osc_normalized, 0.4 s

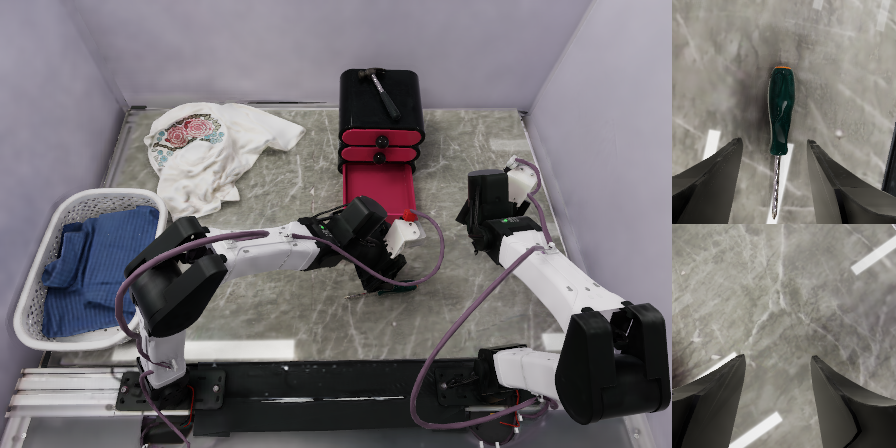R 323 -336 112, 65 -46 -61, -58 -82 0, 56. L 215 -119 70, 4 -74 -67, -96 -22 19, 53. Camera -124 9 860, 50 -3 -86, -2 -100 2

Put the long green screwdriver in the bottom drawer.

[0.001, -0.032, -0.001, 0.017, 0.010, -0.028, -0.35, -0.031, -0.023, -0.002, -0.001, -0.001, -0.019, -0.31]
